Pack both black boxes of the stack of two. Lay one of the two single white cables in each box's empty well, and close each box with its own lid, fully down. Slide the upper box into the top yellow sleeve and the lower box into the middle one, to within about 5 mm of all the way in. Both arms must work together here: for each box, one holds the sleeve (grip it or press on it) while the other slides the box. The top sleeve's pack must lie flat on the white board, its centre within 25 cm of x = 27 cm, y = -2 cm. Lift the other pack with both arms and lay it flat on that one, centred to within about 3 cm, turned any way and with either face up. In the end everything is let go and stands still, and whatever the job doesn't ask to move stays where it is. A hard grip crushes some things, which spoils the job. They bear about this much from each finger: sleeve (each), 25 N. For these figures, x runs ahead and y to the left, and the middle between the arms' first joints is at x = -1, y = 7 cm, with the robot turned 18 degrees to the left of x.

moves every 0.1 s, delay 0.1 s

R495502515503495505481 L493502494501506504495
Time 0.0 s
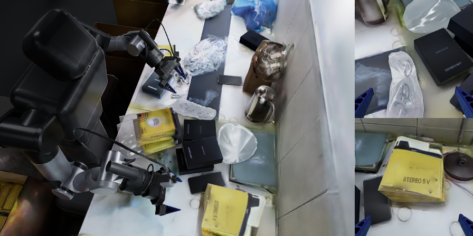C557 R504730317581559495495500400104e399725329 L504734454570561464454501411104e394703495

R491503530505489509481 L485503489503512509495
R495499520503492505490e508494475 L491501494503508506500
R495500519503493506480e507492470 L492501494503508505494
R490503529505489510481 L486503490503512509494
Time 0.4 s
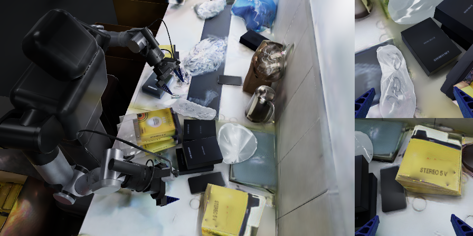C557 R500732327573567509506506400077e403723323 L499736450558569457443498418097e400698501

R495500521504492506490 L491501493502508506500
R495501519503493506480e510492481 L491501493502508505494
R490504529505489510481e515489477 L485504489503512509495
R494502520503492506490 L491502493502509506500
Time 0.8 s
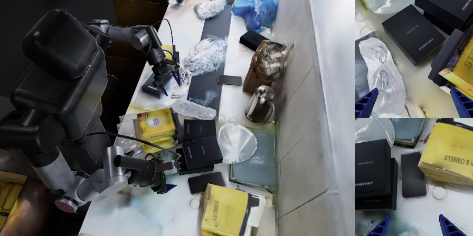C557 R496733339562575524520515403049e408720316 L493737446542577452431493428090e406694505

R495501520503493506485 L491502493502508506494
R490503529505489509486e516489485 L485503489503511509494
R494501523504492506492e511488480 L490502492502509506500
R494504519503494506487 L492502493502508505494
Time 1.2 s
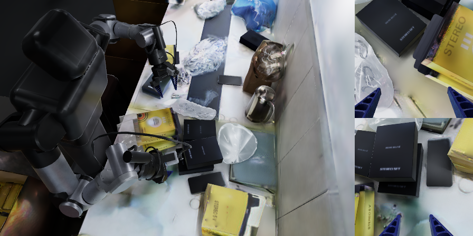C557 R494733347553578534528522407035e413717312 L489738443530581450424489436085e414690508

R490505530504491508488 L488503492502510507495
R491504530504491508493e514491493 L489502491502510507500
R491505530504492506485e510490489 L490502492502508506494
R491508530502493505486 L489502492502509506494
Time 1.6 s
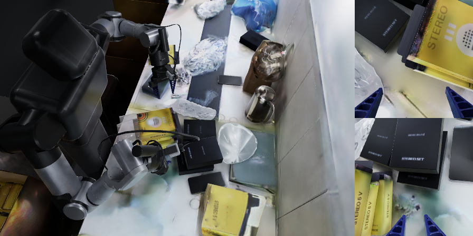C557 R490736359539580545536531412016e418714310 L484739439515585449417482446078e422688509

R489509535503493506493 L488502492502509507500
R493505523502496504500e508493495 L493502495502506505500
R492506522501497503492e506492490 L493502494502506504495
R491508527501496502492 L490502493502508506495
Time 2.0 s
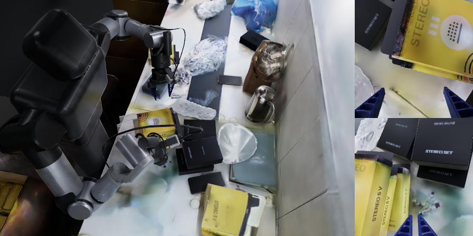C557 R486738370531581549540536416001e421713310 L480740436503587451414477455073e430686508

R489510535502495503500 L489502492502510507500
R493506522501498502500e506496498 L494501495501506504500
R494506520501498502500e507494495 L494501495501505504494
R494507521 L491501495502506505494
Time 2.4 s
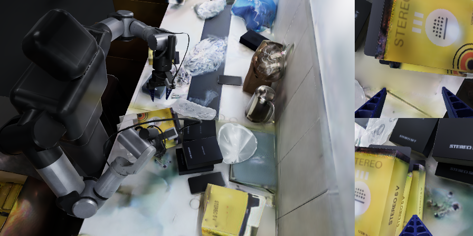C557 R483741380526581552542539418000e423712311 L477740434492588452412471462070e435686507

R492507524501498502500 L493501494502507504500
R493505519 L494501495501506503500
R496504514501498501500e506496498 L495501496501504503500
R497503511e506494495 L496501497501503503500
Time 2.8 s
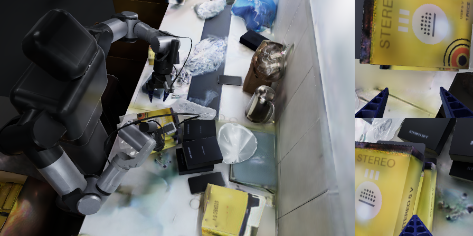C557 R480744389523581555543542420000e424712312 L474741432483588456411467470066e441685505

R499502504 L495501496501504503494e510493498
L494501495500505504494e511492498
L495501496501504503500
L496501497501503502500
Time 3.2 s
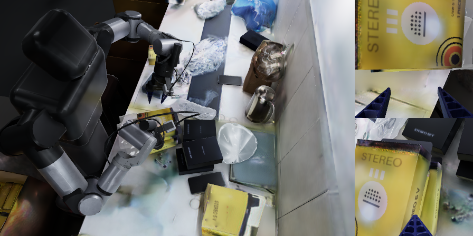C557 R479744390522581554544542420000e425711311 L472741431477587457411463474060e444684504

Re504495494 L496500497501504502500
Re504494493 L496500497501504503500
L496500496500504503500e510493497
L496501497500503502500e508491500
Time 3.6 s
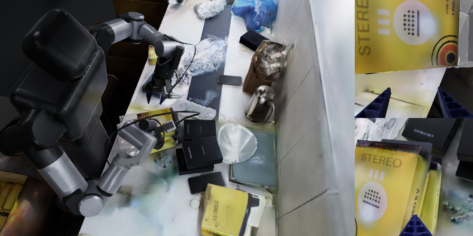C557 R479744390523581554544541420000e426710310 L470741429470587460411460479060e447684502

hold
hold
hold
hold
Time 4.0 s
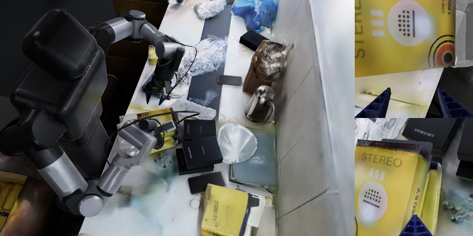C557 R479744390523581554544542420000e426710310 L469742429470587461411459479060e449683502

hold
hold
R501510502 L501511498
R501518504 L501520497
R499520503 L500521497
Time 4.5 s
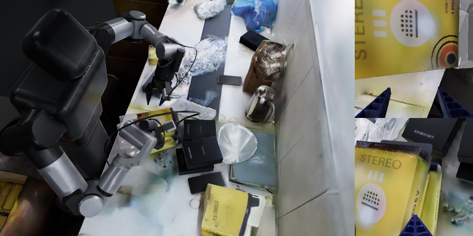C557 R480746391523581554544541420000e426710310 L470744429470587461411460479060e449684502

R498512502 L499512499
R498508503 L500509498
R499508504 L501511496
R499508504 L500511496
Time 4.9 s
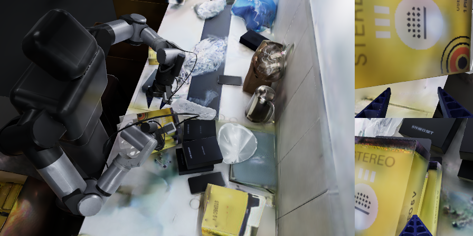C557 R480751392523581554544541420000e424712311 L470750428469587461411459479060e448687500

R499507503 L500508497
R499506503 L501506498
R499505502 L501506498
R499503503 L501503496
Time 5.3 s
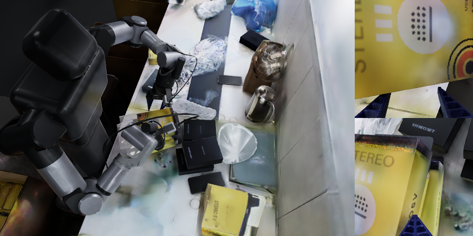C557 R479753393523581554544541420000e424713312 L470753427469587461411459479060e449689499

R498502504 L501501495
R498501505 L502500494
R499501504 L501501495
R498501503 L501500496
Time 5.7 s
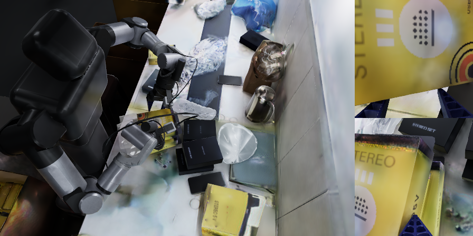C557 R479754394523581554543541420000e424713313 L470753426469587461411459479060e449689498

R498500503 L501499496
R498500503 L501499496
R498500503 L501499496
R498500503 L501499496
R498500503 L501499497
R498500503 L500499497
R498500503 L500499497
R498500503 L500499497
R498500503 L500499497
R498500503 L500499497
R498500503 L500499497
R498500503 L501499497
R498496503 L500496497
R498493502 L500492498
R502493503501493500500 L497493497499493500500
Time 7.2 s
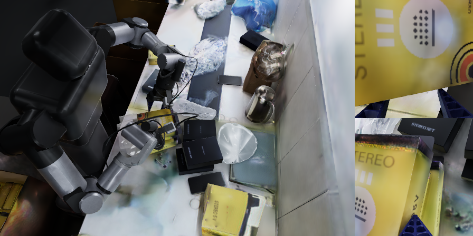C557 R479753394523581553543541420000e424712313 L470753426469587462411459479060e449689498

R507496504501487500500 L495496495499487500500
R509499505500485501500 L494499494499485499500
R509499506500485501500 L495499494499485498500
R508498506501485500500 L495498494499485499500
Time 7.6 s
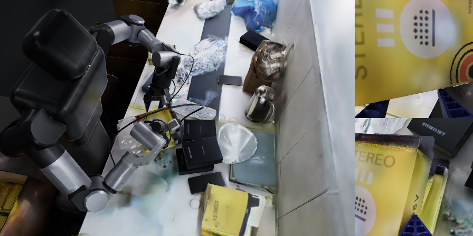C557 R482752395511582557559541430000e432708314 L467752424477587456418459461060e443688502

R507499506501485500500 L495498494499484499500
R507499507501485501500 L495498493499484498500
R506499507500485501500 L496498494499486498500
R503500504500491501500 L499498496499492499500
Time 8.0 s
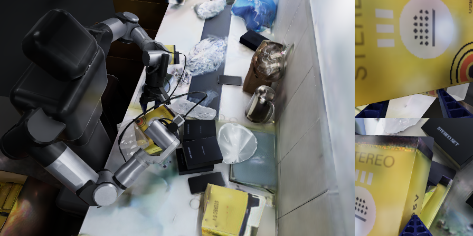C557 R486752397501581559571541443000e438704317 L464752422486587452427458446060e437687505

R501500504500492501500 L499498496500493499500
R501500504500491501500 L499499495500491499500
R502499505500491501500 L499499495499492499500
R501500504500494501500 L500499496499494499500
